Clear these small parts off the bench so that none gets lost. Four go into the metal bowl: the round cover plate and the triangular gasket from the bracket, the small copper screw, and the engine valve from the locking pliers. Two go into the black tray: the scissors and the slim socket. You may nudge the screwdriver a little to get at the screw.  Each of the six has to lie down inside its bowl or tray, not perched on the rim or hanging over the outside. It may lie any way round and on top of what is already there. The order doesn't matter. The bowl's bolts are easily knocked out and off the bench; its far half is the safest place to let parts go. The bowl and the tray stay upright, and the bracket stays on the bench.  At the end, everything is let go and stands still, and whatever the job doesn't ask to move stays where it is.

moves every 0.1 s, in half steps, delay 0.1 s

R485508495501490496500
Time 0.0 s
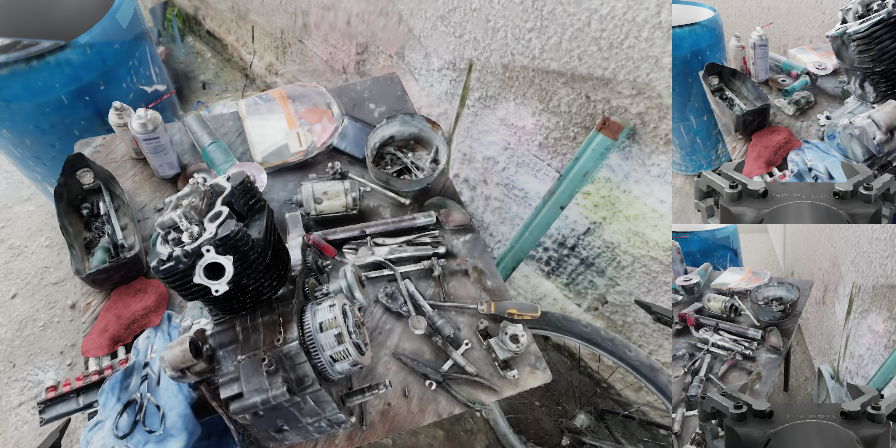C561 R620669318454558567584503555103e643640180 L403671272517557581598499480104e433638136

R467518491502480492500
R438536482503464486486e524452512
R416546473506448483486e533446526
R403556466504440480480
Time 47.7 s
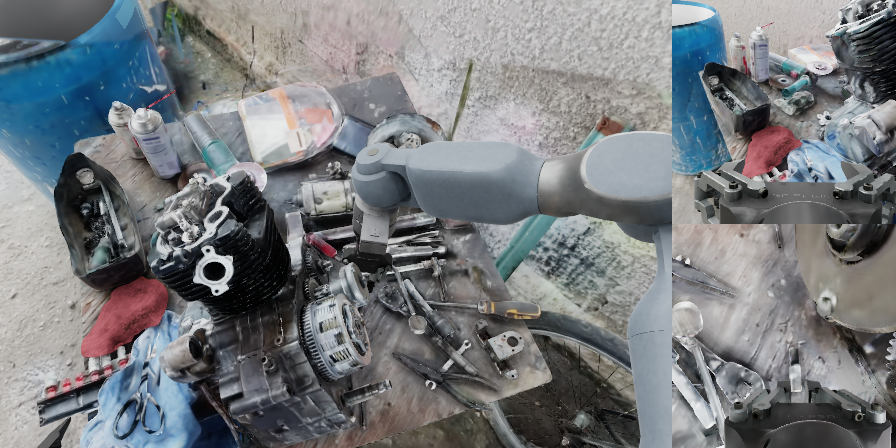C561 R514727332492595468401497515014e587610318 L403671272517557581598499480104e433638136

R502502500500500500489
R502502500500500500489
R500502500500500500489
R500498500
R500496500
R503474507e515498497
R505454513e519490496
R501452515
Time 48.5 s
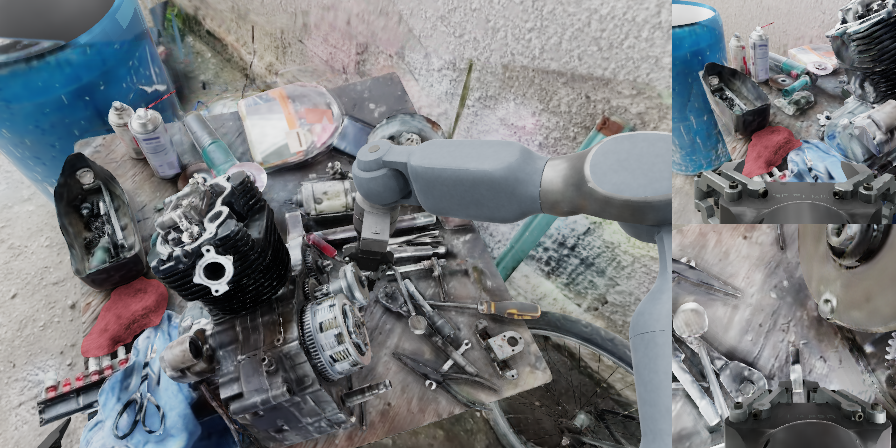C561 R515724333493595468401497515012e588610318 L403671272517557581598499480104e433638136

R499458512
R499474506
R497488503
R498496500
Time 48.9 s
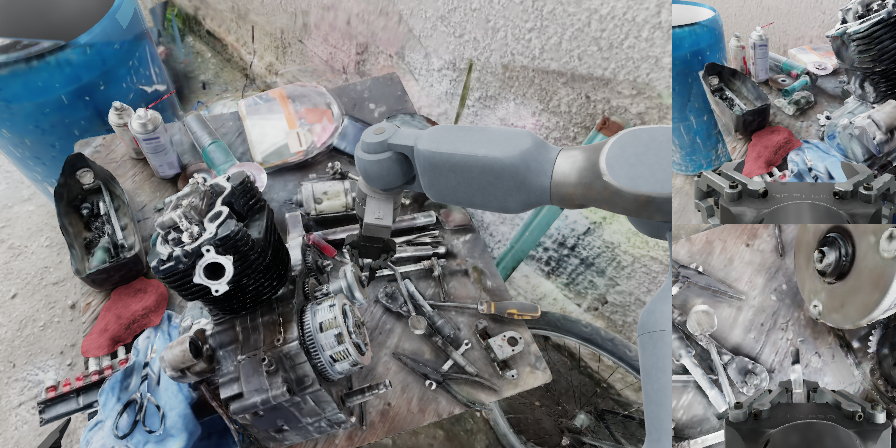C561 R515718335492595468401497515012e590607318 L403671272517557581598499480104e433638136

R498496500
R500496500
R500496500
R498496500
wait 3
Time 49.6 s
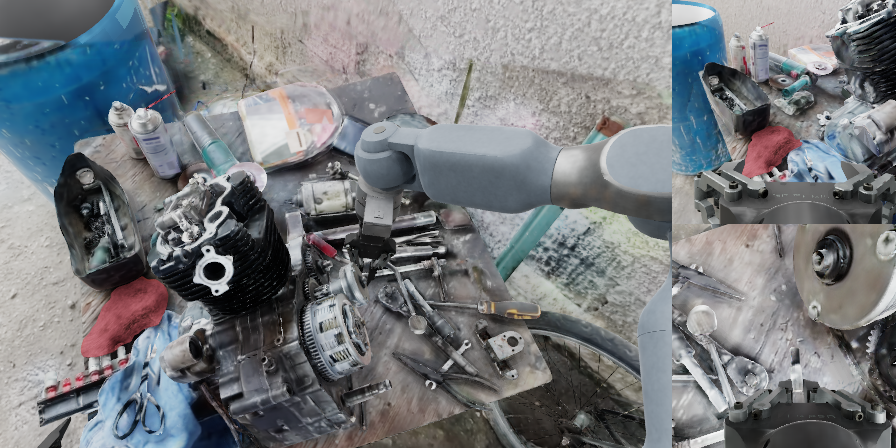C561 R515718335492595468401497515012e593607317 L403671272517557581598499480104e433637136

hold
R513482495497504505490
R527466490492508510490
R549436482484518517490 Le495458493
R562412471478522524490 Le494444490
R558392468475526529490 L515500499506508501491
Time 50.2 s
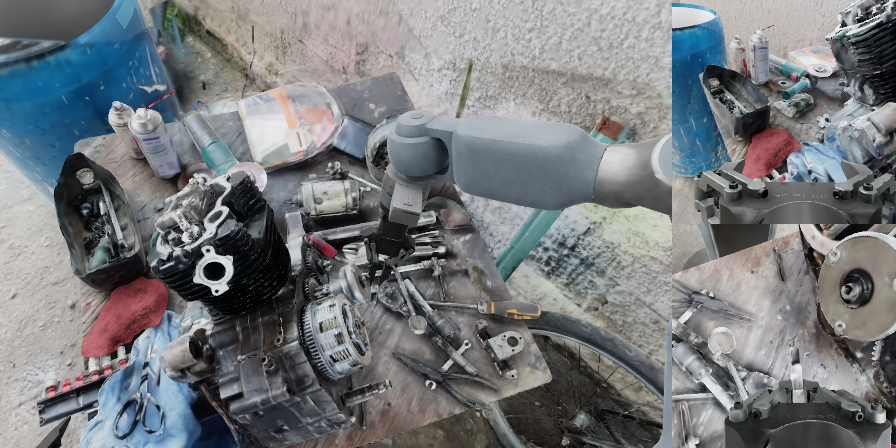C561 R522708331480590461404489524012e604605314 L403671272517556581598499480104e433635136

R543380456473526531490 L529488507514516501491
R511376451470522532490 L555480512527530500478e500494498
R485376449470520532490 L574470517537542500483e493504505
R454388451473514529490 L589468516541546499471
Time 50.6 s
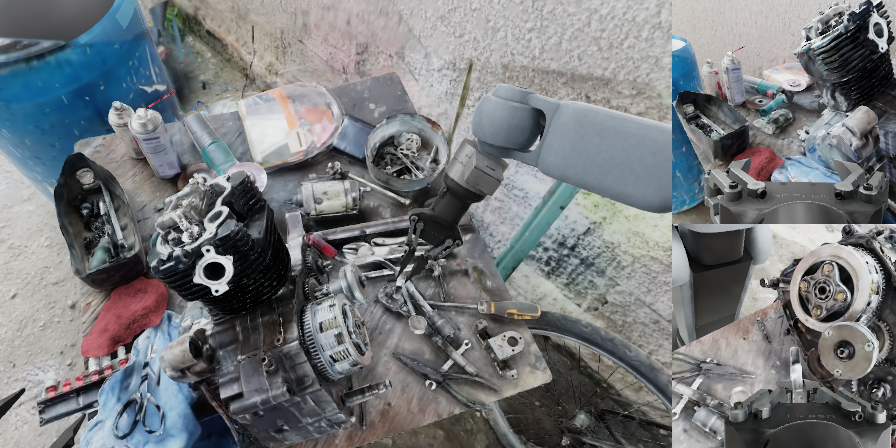C561 R526680321450569448416474548012e626602303 L414668274535542584591506459083e432636136

R433398450476510525490 L594462519543546500479
R413408450476508523490 L604456521544546498470
R406414454479506522490 L614450522546546496480
R410430453481504518490 L622444521544544496477
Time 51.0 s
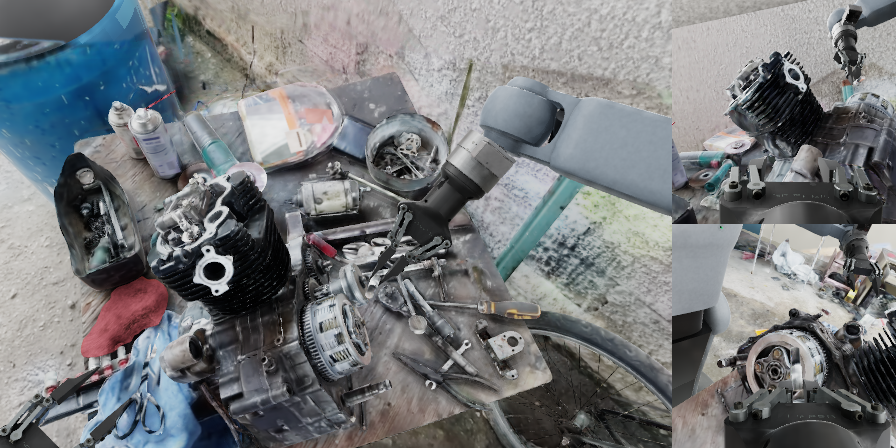C561 R512661312436551443424470557012e628602301 L433661278561520577574521436053e427642141

R416444454482504516490 L627440520540542495486
R422460454482502516490 L621442519536536494484
R427468453484502515490 L611448519530532493490
R431484452485502513490 L596456520526528494494
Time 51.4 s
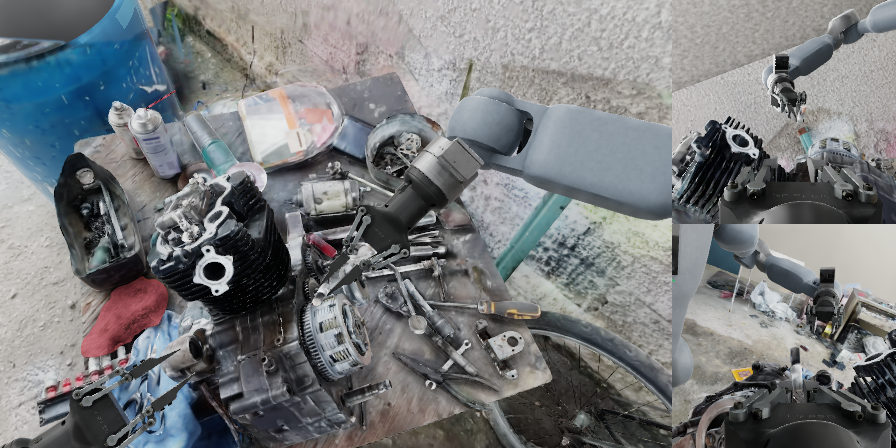C561 R495649304429535439430468564012e623603305 L458652282581501559553540425031e417647152

R433496450487502513490 L586462519526526494500
R452508458490502510490e484532515 L562476518520518492500
R470510469493500505490e490530510 L540486515512512492500
R487506487 L514490509506504493500e489506520
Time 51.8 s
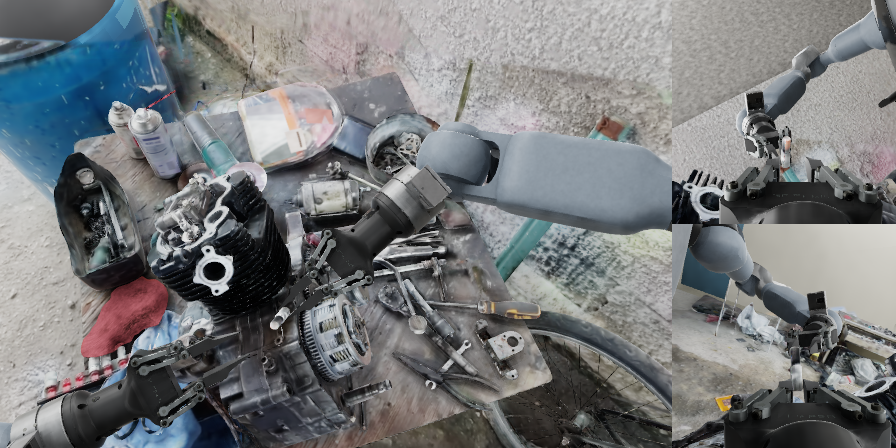C561 R483648295425524438434468567012e619607308 L474647286590492543540551424028e406646164

R495504495 L499490504501498494500e503512503
L495492503499496494500
L498492502499498494500
L498492500499498494500
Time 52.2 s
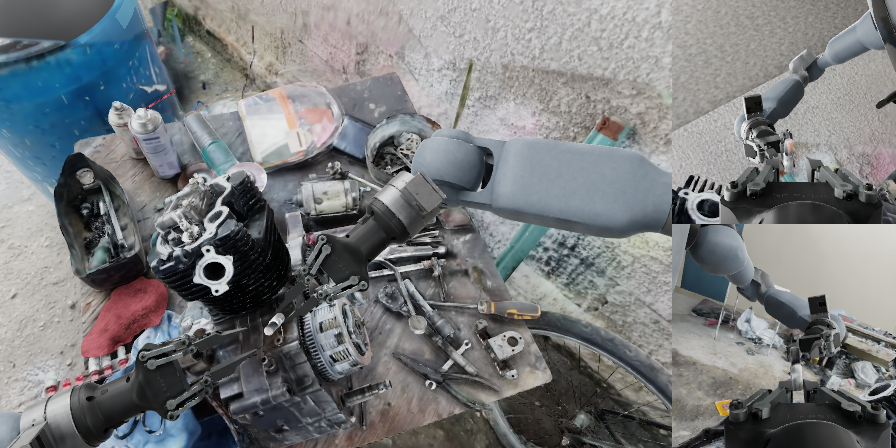C561 R482648294425523438434468568012e618608308 L475647287591492541539553425028e405647166

L498492500499498494500
L498494500
L498494500
hold
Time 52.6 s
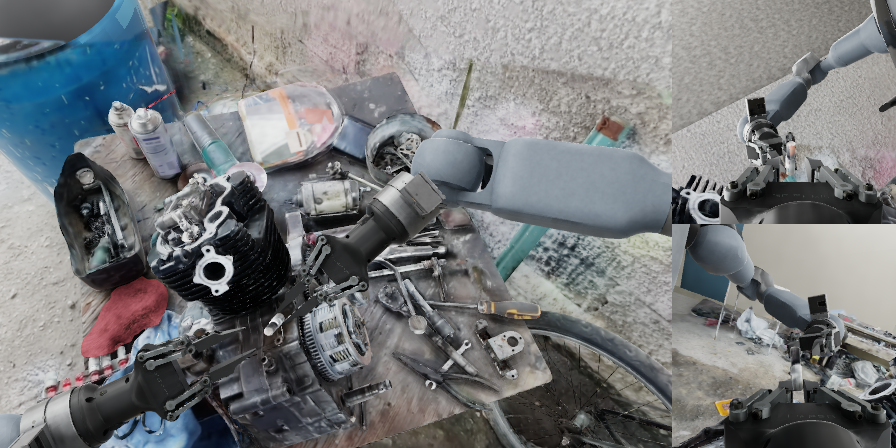C561 R482649294425523438434468568012e618609308 L475646287590490542541552425028e405646166

hold
hold
L517496508
L535494516
L540494515
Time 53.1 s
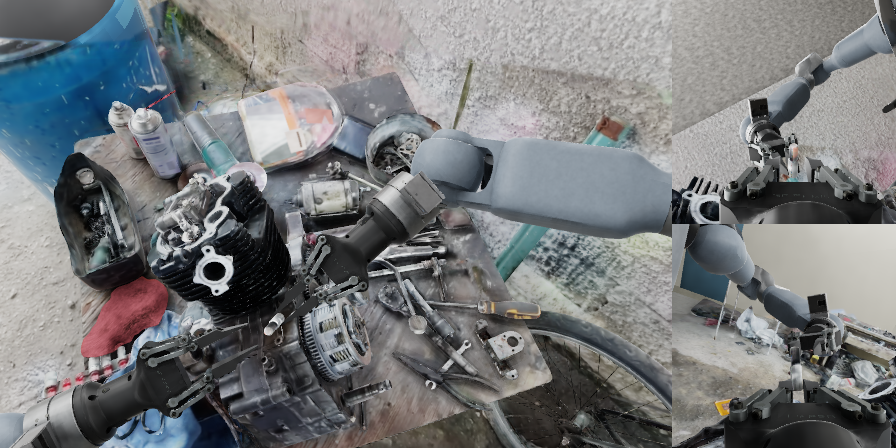C561 R482649294425523438434468568012e618609308 L476645289590489543542551425028e404646167

L534496512e496516520
L521498507e504524511
L511496505
L503498503
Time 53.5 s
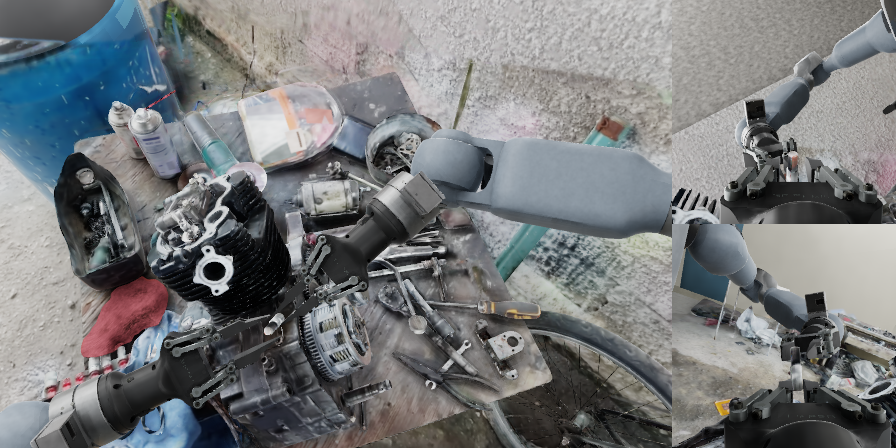C561 R482649294425523438434468568012e618609308 L482644291590489542541551425028e403647170

hold
L502500500500500500472
L500500500500500500472
L500500500500500500482
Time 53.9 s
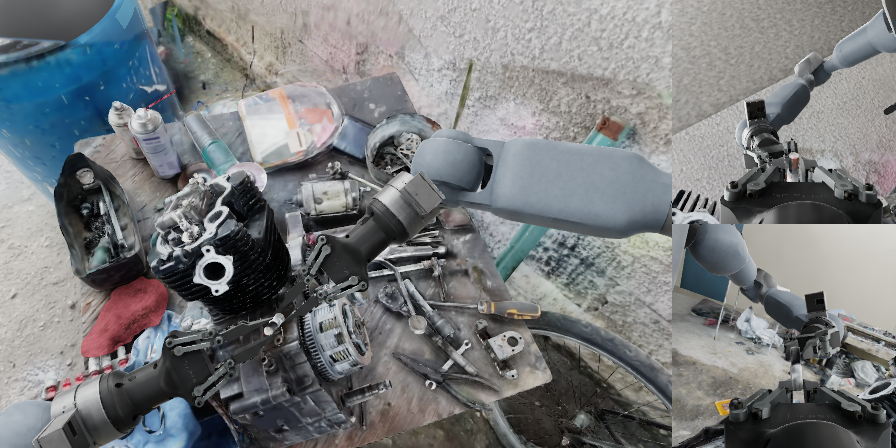C561 R482649294425523438434468568012e618609308 L483644291590489542541551425015e403647170

L500500500500500500489
L500500500500500500489
L500500500500500500489
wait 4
R500500498500500500519
R500500498500500500519
R500500498500500500516
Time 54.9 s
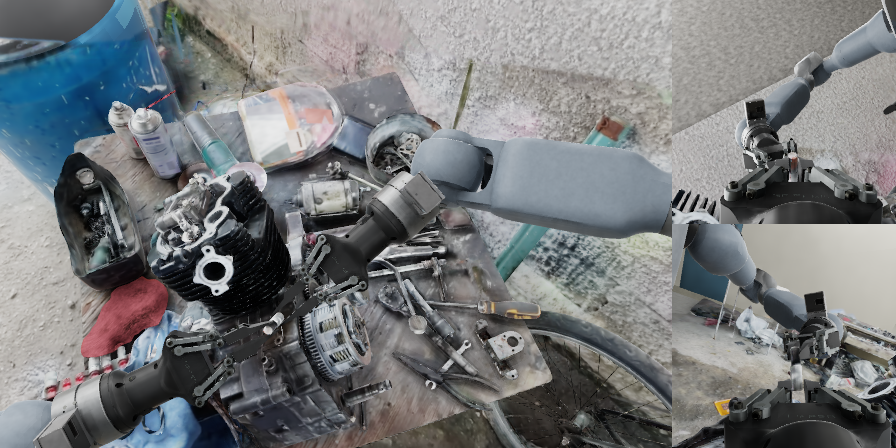C561 R482649294425523438434468568019e618609308 L483644291590489542541551425011e403647170

R500500500500500500505
hold
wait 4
R521494515 L476504490500500502490
R540488530 L453506481501498506490
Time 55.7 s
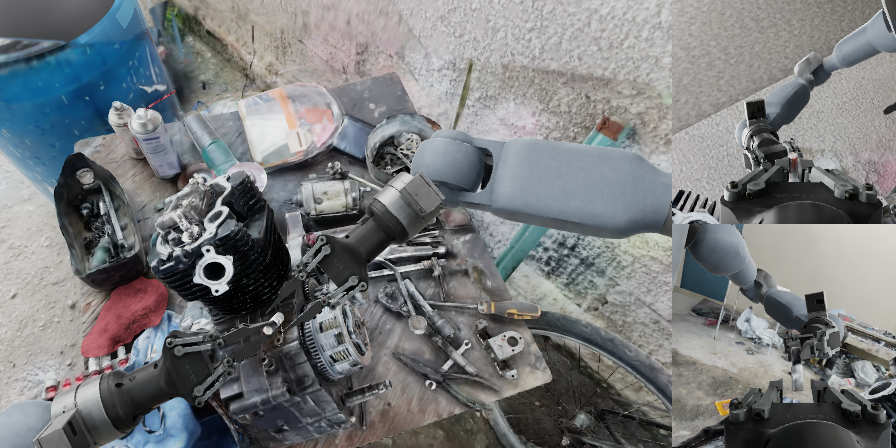C561 R483649294426523437433468567030e620609308 L482644290590490542541552425011e404648169

R577482548 L407518483499492522490
R607480551 L377526482498488534490
R627484545 L358532501497482549490e513496480
R631490530e578516436 L357542515497480559490
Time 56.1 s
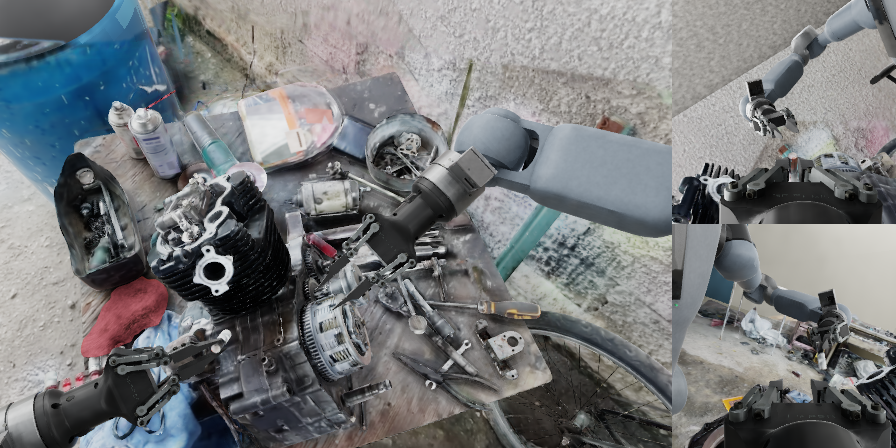C561 R501646301426523437433469567030e629609301 L463649286588508546534558426011e407649164

R613494517e567518441 L368544538498486561490
R594496511 L376552558497490561490
R562496506 L389556575498498561490e436420564
R539498507 L397558585499502559490e438408576
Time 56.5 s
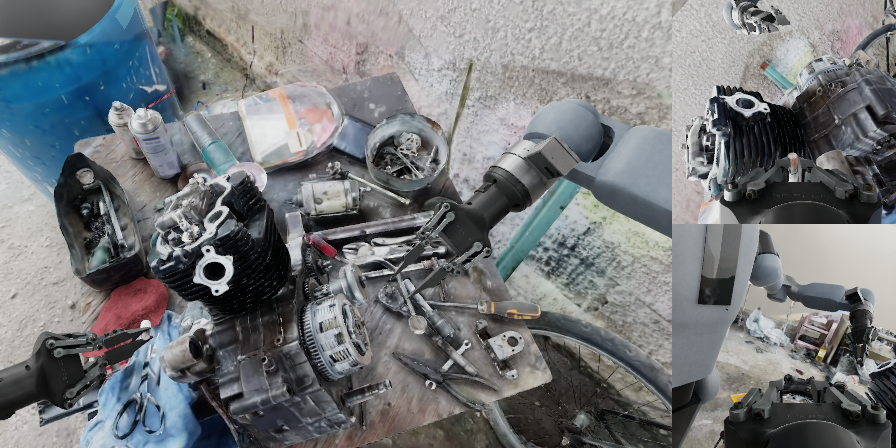C561 R523645304426523437433469567030e642611290 L436659295571546553511568427011e401641170

R518498502 L407566592495506556490
R505498503 L412568597494508554490
L418568600494508554490
L422570601494510552490
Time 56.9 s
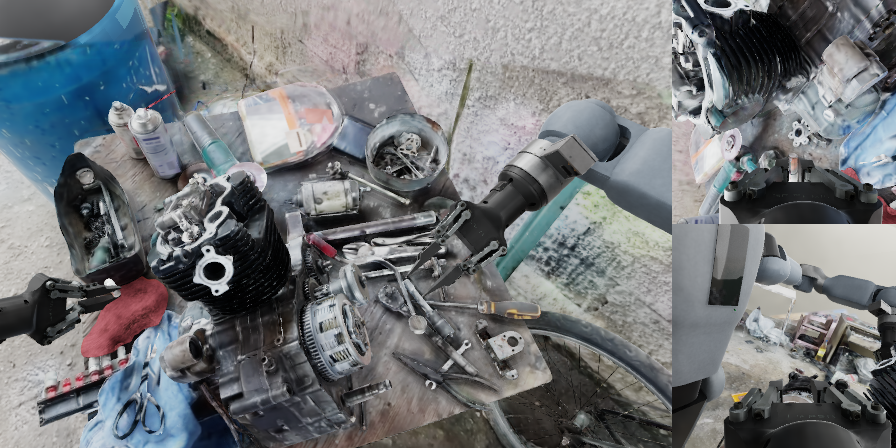C561 R527645305425523438434468568030e644611288 L414673318544575548474563426011e390620193

L426570602492512552490
L422572601492510552490
L430566593494508546490
L439566580493506539490
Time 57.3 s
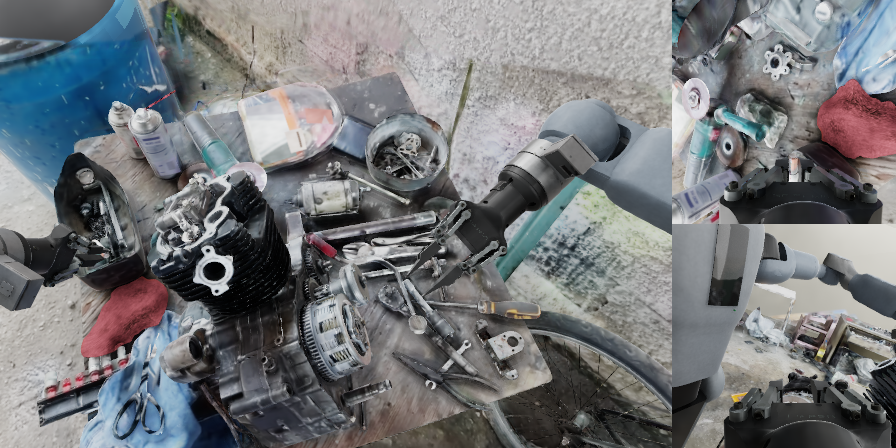C561 R527645305425523438434468568030e644611288 L399686339518589543448545428011e389605217

L451558565495504530490
L459552552497504522490
L463552545498502520490
L469552544496502518490
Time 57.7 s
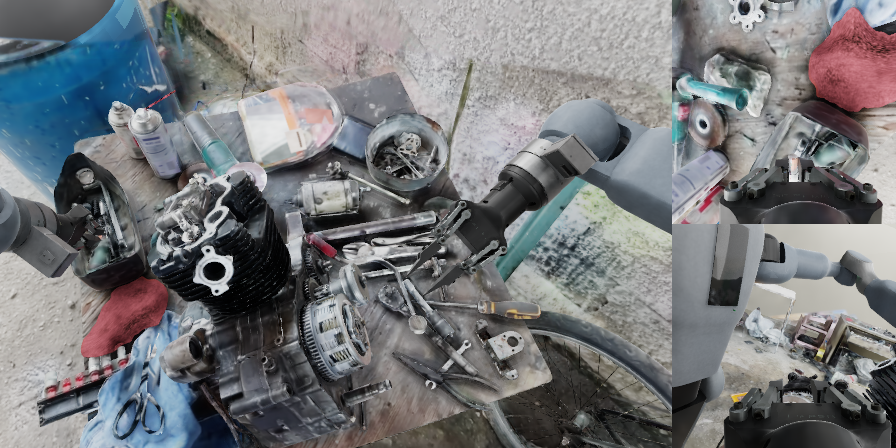C561 R527645305425523438434468568030e644611288 L391696352502591540438533429011e392601235

L476558544497504514490
L474560541500502510490
L476566534498500508490
L481566531
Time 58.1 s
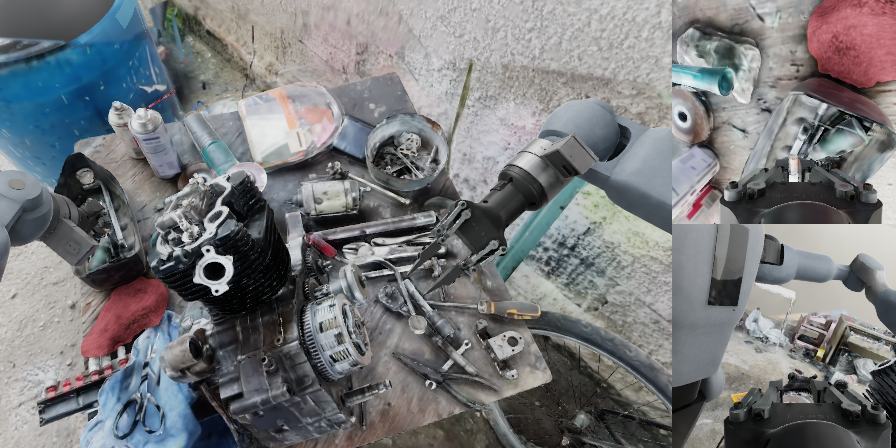C561 R527645305425523438434468568030e644611288 L388706360496592540434528430011e396603246

L486554524
L489542514
L494520507500500502514
L497508503500500502512
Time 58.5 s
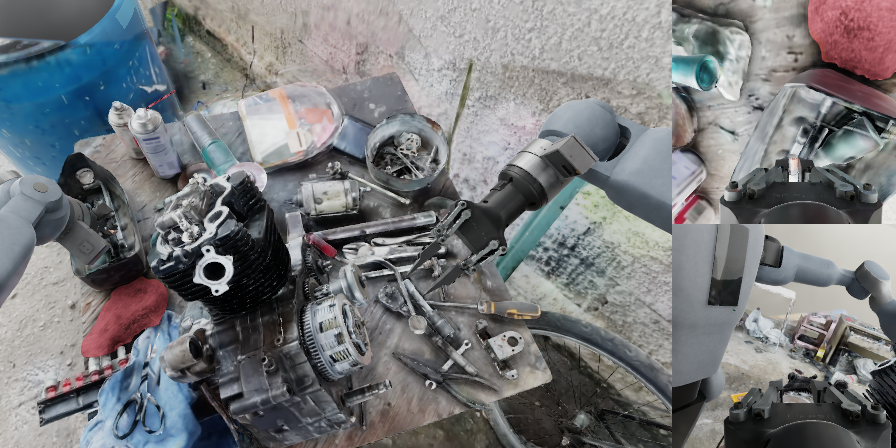C561 R527645305425523438434468568030e644611288 L386715364495592539434526430012e399607253

L500502502500500500510
hold
hold
hold
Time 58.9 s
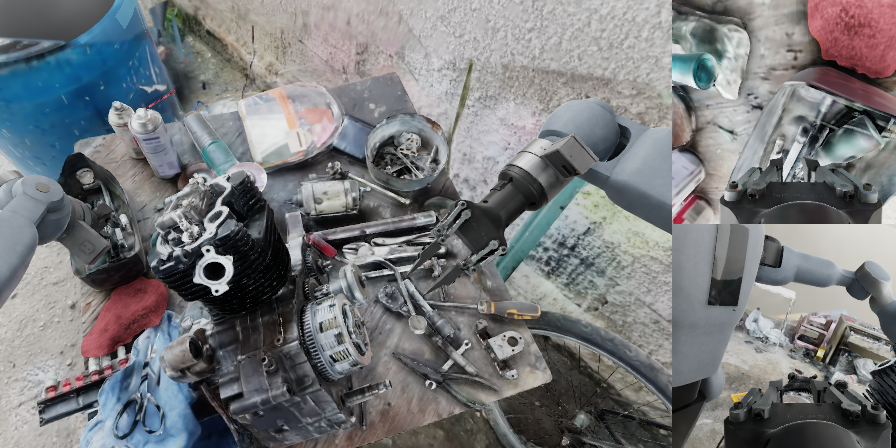C561 R527645305425523438434468568030e644611288 L385715364495592539434526430022e399607254

hold
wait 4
L502478492
L504458482498502502500
L511422461498508502500
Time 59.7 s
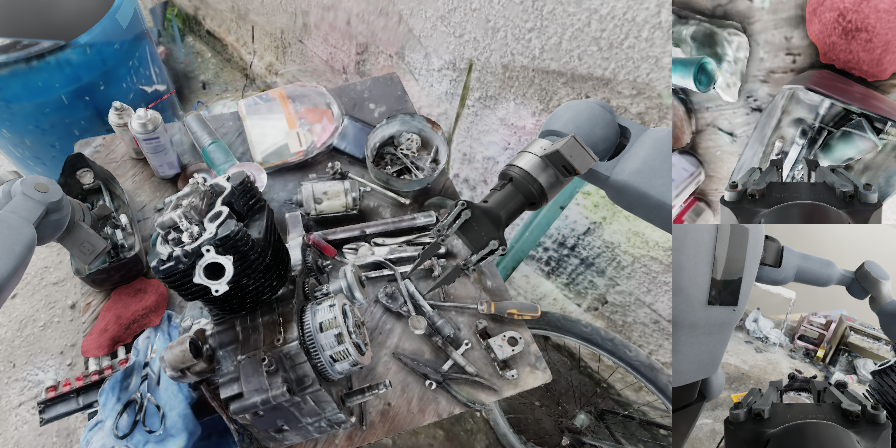C561 R527645305425523438434468568030e644611288 L385712362495592538433525430022e397605250

L519402443495514503500
L527404418493518503500
L542418403491522502500
L551446382487526503500
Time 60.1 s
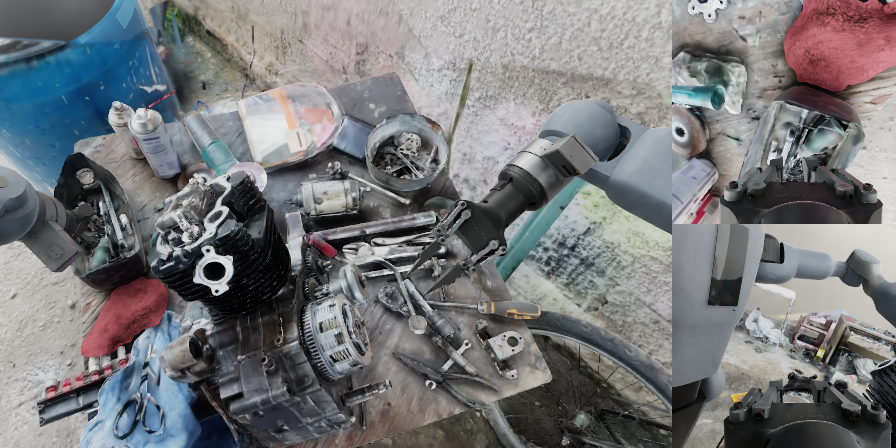C561 R527645305425523438434468568030e644611288 L389696349497594534426521436022e393599237

L558462380487528505500
L561484374487528505500
L561494374487530503500
L562502372487530503500
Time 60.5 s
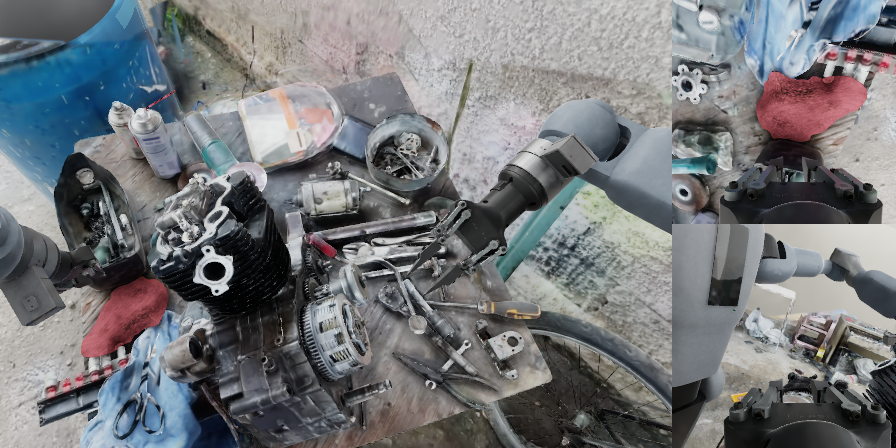C561 R527645305425523438434468568030e644611288 L399689324499597525415512449022e389600217

L561500376488530506500
L563502377489530504500
L562500381487530503500e551330454
L539502372487526505500e562328452
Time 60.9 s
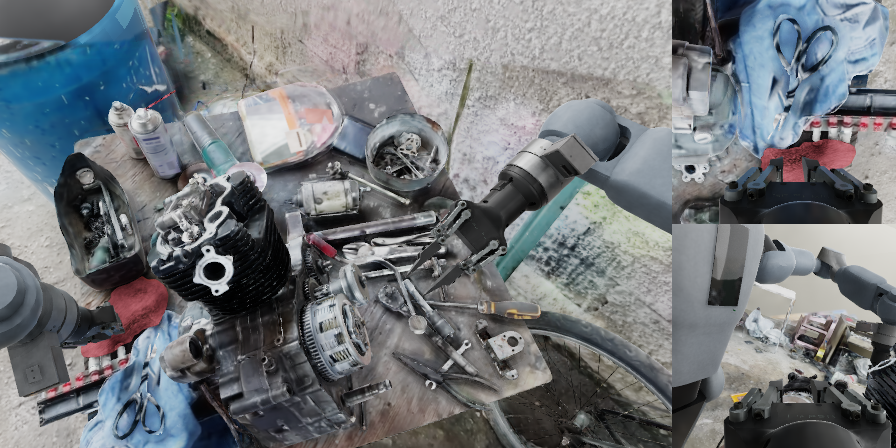C561 R527645305425523438434468568030e644611288 L411691303501599517406507466022e390598203

L536508360487522505500e564360445
L532518384489518504500e545420457
L535526418491516502500
L522530458494510501500
